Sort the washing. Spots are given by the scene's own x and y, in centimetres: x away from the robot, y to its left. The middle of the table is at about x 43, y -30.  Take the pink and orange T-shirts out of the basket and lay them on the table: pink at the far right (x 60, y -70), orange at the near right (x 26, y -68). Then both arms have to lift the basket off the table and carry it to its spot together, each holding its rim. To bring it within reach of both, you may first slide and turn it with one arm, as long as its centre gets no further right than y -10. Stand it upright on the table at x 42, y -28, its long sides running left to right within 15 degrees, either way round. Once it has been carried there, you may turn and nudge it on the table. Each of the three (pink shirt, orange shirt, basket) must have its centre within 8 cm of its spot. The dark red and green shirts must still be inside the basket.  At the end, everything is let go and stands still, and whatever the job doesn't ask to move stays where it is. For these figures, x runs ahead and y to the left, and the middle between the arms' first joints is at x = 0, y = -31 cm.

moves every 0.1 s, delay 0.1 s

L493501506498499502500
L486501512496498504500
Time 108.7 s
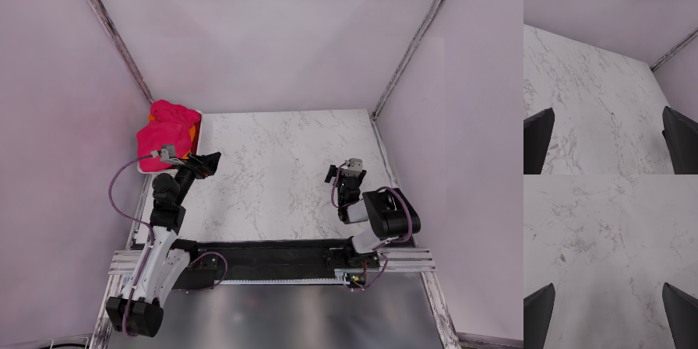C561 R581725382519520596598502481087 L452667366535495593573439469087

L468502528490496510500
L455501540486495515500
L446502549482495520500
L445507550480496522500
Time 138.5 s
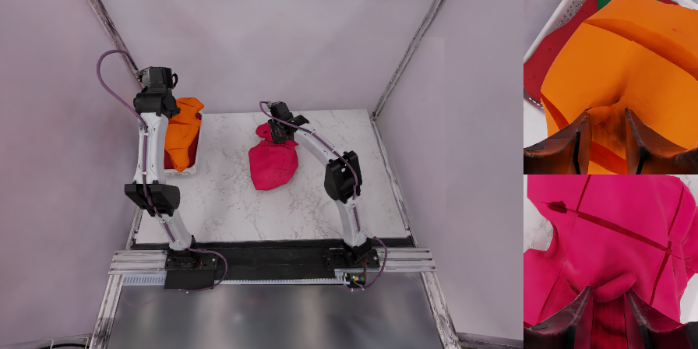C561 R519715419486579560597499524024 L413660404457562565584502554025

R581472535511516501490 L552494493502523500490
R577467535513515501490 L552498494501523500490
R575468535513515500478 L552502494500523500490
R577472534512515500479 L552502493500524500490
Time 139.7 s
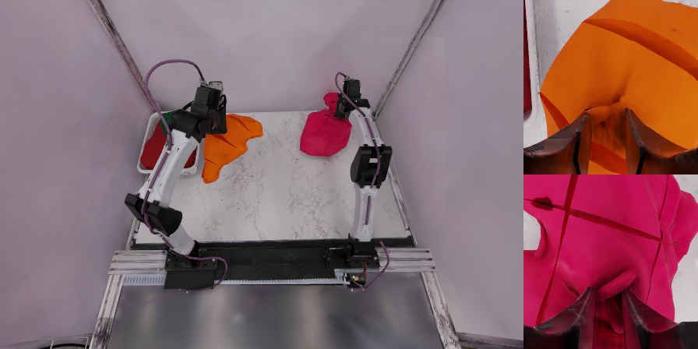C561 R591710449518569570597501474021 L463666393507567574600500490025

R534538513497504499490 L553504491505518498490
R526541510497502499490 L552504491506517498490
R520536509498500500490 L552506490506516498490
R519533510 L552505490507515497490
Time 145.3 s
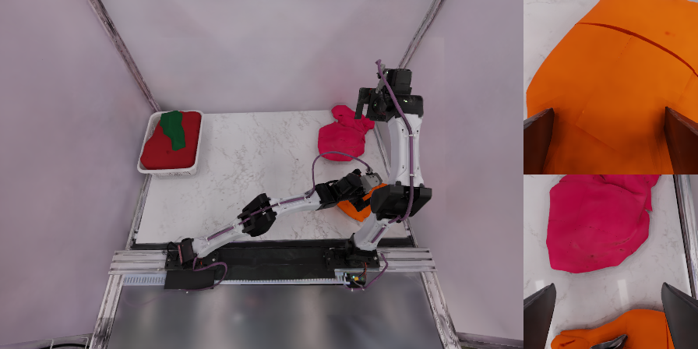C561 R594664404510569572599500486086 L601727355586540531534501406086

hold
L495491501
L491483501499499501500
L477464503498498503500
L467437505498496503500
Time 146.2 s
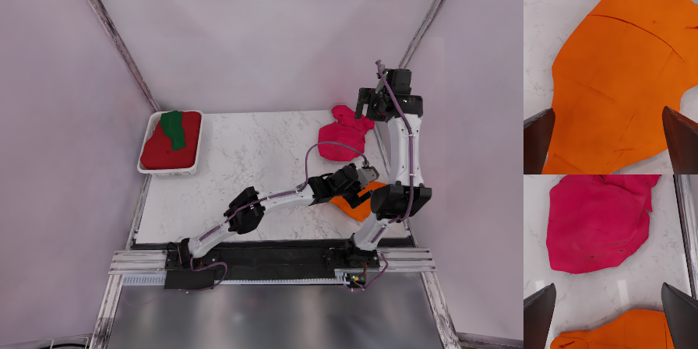C561 R594665404510569572599500486086 L583705353582546534539499408086

L410488525490472508500
L407497525489469508500
L405497524489467507500
L403493524489466506500
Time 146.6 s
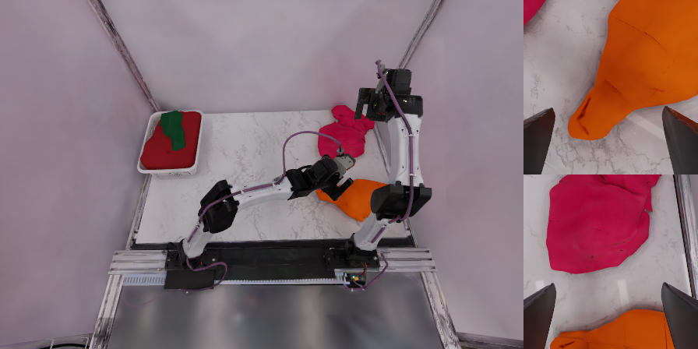C561 R594665404510569572599500486086 L560704357570555546558495419086

L403489524490466505500
L401490523490465505500
L400495521490465506500
L398499518489466508500
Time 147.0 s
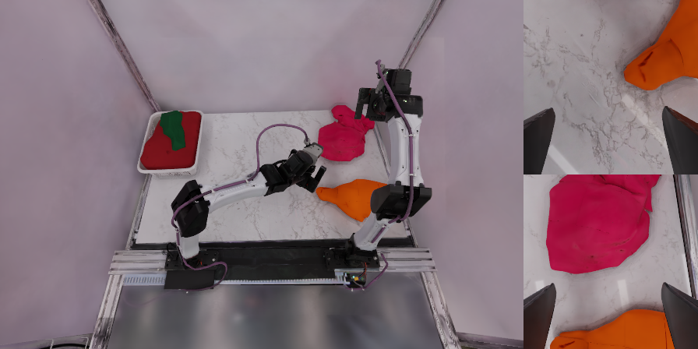C561 R594665404510569572599500486086 L530698364551561560581490442086

L397502517489466509500
L396503515488466509500
L395504513488467510500
L395505511487467510500
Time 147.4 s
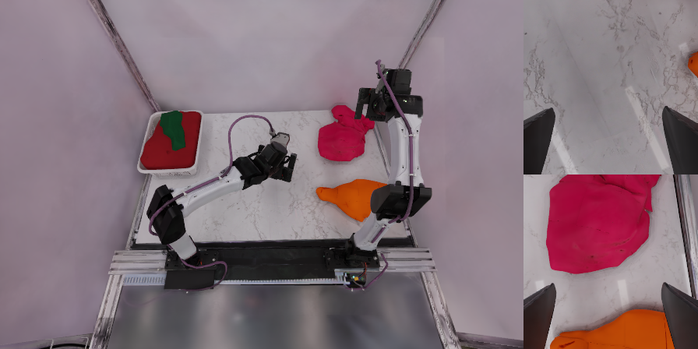C561 R594665404510569572599500486086 L502695370530569566595489470086

L395505508487467511500
L395506506487467511500
L396508503487466510500
L398509501487466509500
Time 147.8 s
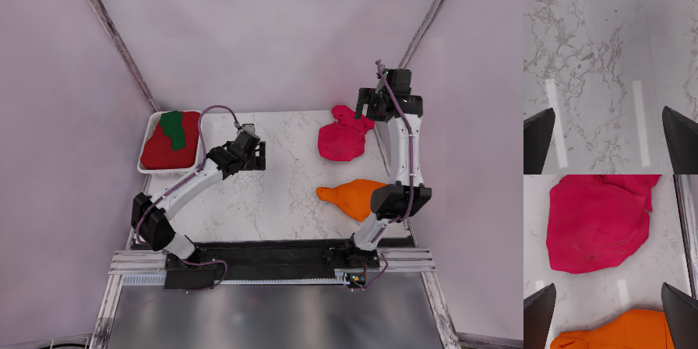C561 R594665404510569572599500486086 L478694375509575566599491497086

L401510498488463508495
L404511496488461506495
L408512494489458505490
L410512493491455503493
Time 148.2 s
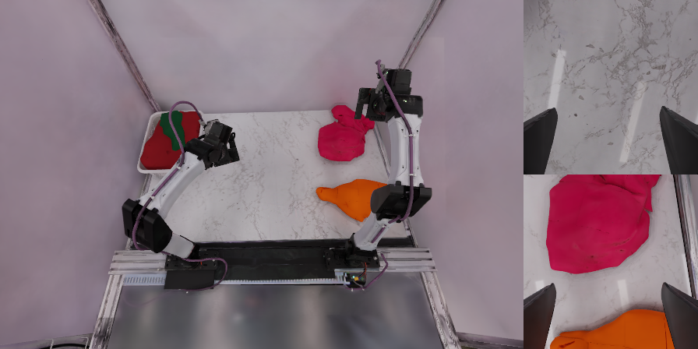C561 R594665404510569572599500486086 L451696378486580558594493532080

L412511493492453502489
L414512494493452502493
L415513495493451502489
L417514495493451502493
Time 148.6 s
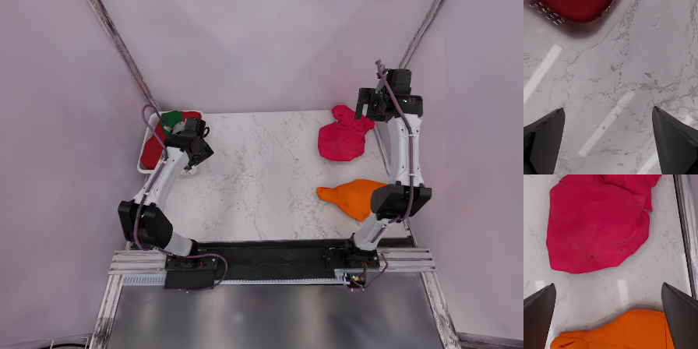C561 R594665404510569572599500486086 L423699379463584541566493575066

L418513494492451501488
L418512493492451501493
L424510491492454501490
L431511488492458501495
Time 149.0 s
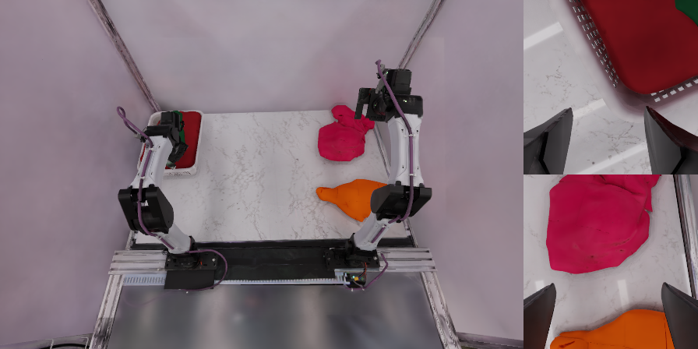C561 R594665404510569572599500486086 L402701382453586522531493595056

L449509485492467502494
L464507484491475502500
L479505483491484503500
L487503483491490503500
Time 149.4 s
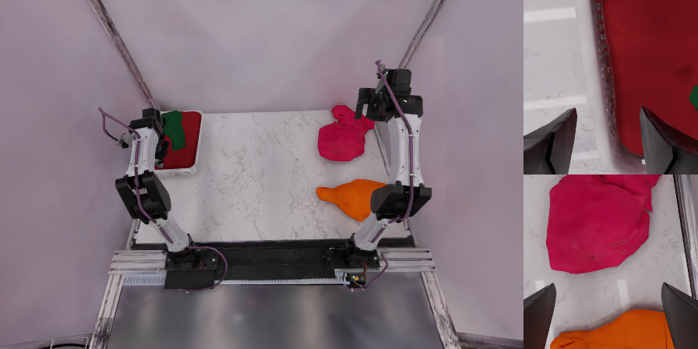C561 R594665404510569572599500486086 L391703382451587508505493600051

L490503482491493503500
L491503482492495503500
L490503484492495504500
L490503484492496504500
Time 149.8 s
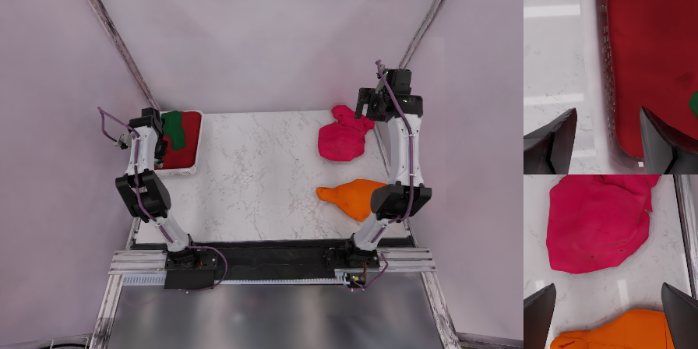C561 R594665404510569572599500486086 L390703381451587507503494600051

L491503485492496503500
L494503489494497502500
L497501493496499501500
L500500496
